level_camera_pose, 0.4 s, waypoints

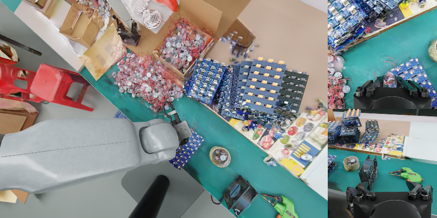R 160 508 -486, 32 59 74, 91 2 -40, 89. L -42 613 -28, 18 98 9, 42 0 -91, 26. Camera 719, -21 97 9, 98 21 0
R540627129532559574591502460089 L490653243518598509542500409026

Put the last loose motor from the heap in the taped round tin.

L516656218520598502510500400012
